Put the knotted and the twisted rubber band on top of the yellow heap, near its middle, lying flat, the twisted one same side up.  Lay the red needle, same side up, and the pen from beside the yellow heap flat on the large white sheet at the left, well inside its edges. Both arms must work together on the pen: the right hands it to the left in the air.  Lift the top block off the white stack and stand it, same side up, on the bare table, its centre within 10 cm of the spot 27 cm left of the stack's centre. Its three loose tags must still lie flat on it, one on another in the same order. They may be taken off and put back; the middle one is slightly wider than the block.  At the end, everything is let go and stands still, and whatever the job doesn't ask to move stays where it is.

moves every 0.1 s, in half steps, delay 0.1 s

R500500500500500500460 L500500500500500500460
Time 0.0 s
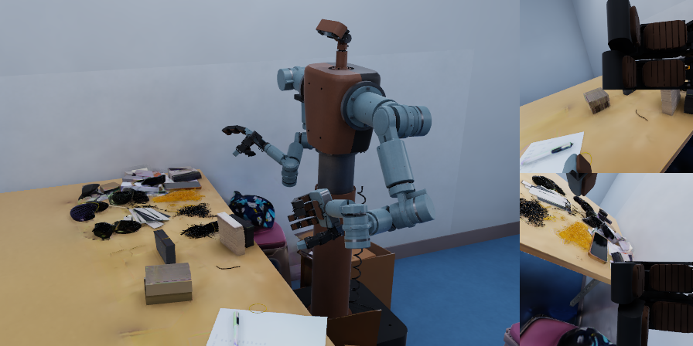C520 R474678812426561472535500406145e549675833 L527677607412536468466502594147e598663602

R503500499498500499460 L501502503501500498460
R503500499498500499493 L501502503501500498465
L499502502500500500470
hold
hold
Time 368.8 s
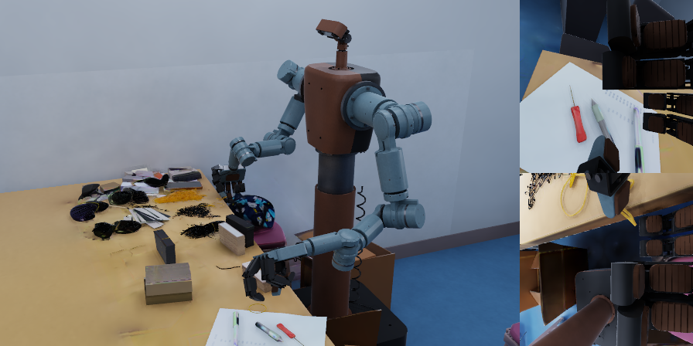C520 R466725782504564424474427437032e529670798 L508697555513590458431478431047e601677634

R501500496500500500492
R501502496
R501502496
R502500494
R502502494
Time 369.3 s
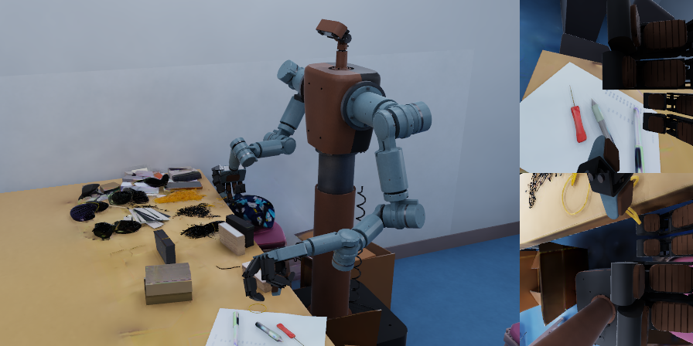C520 R467725781504564424474427437023e530670798 L508697555513590458431478431047e601677634

R501502496
hold
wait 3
R499500497
R497500497
hold
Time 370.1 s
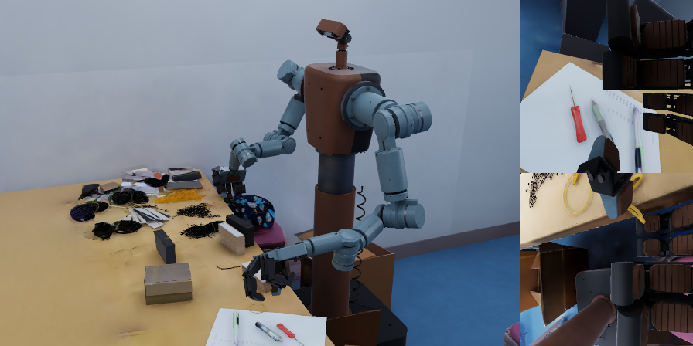C520 R466726780504565424474427437023e530670797 L508697555513590458431478431047e601677634

R498500499500500500491
R500500500500500500491
hold
hold
hold
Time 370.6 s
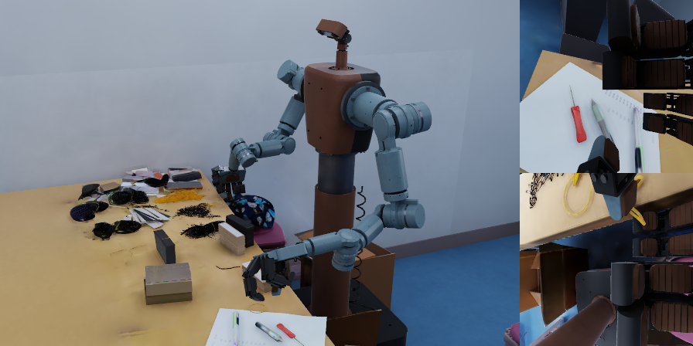C520 R466726780504565424474427437014e529670797 L508697555513590458431478431047e601677634

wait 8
R500500500500500500494
R500500500500500500494
hold
hold
hold
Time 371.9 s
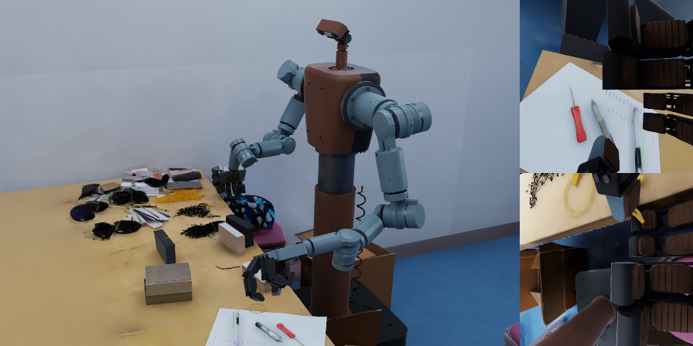C520 R466725780504564424474427437007e529669797 L508697555513590458431478431047e601677634

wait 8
R500498500
R498496499
R498494499
R500492500
R500494500
hold
hold
hold
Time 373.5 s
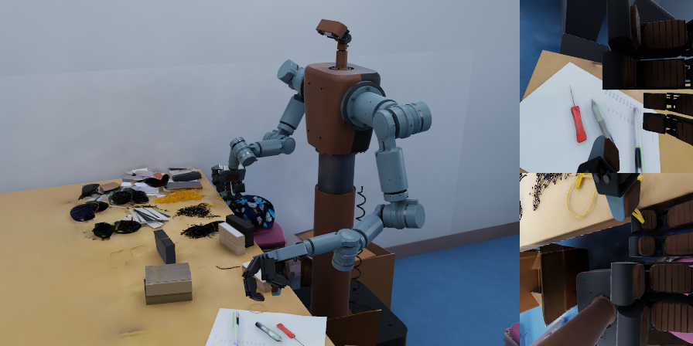C520 R466724780504564424474427437007e528669797 L508697555513590458431478431047e601677634

R498472499504496501500
R494444500506494502500
R477446498508484503500
R465458498510474502500
R456462497512470502500
R452464498514468503500
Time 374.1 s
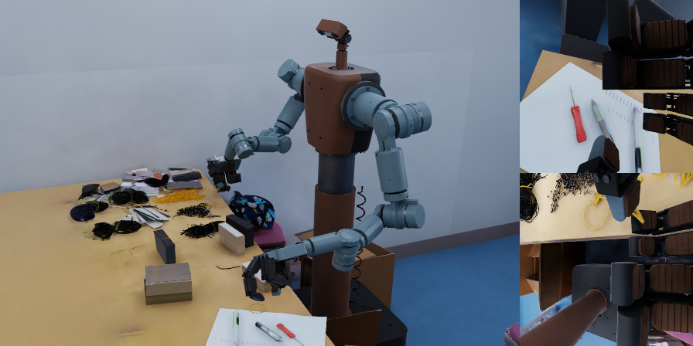C520 R460712779518571431487433427007e523667796 L508697555513590458431478431047e601677634

R460474500511474504500
R470484502509480503500
R474488501508480503500
R480490501505486504500
R480496503507484505500
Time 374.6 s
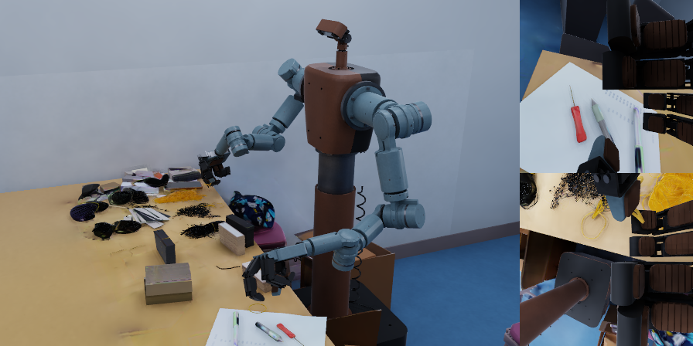C520 R452707780529577443504439421007e518666797 L508697555513590458431478431047e601677634

R475498504509478503500
R475498504509480505500
R475500504506478506500
R475502506509476505500
R477502504509480505500
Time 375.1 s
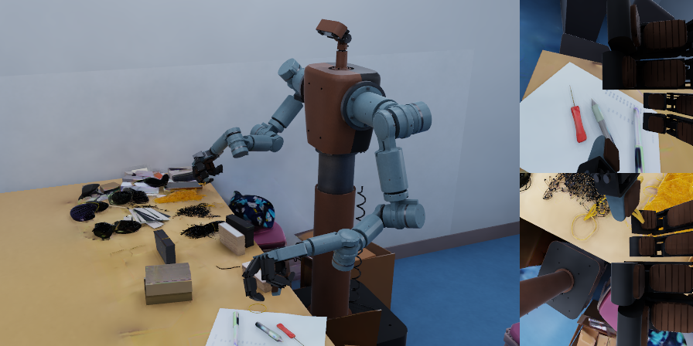C520 R446707780535582454523445419007e516667801 L508697555513590458431478431047e601677634

R477502504507480505500
R475502506509476505500
R477502504509480505500
R477502504507480505500
R473502505508476507500
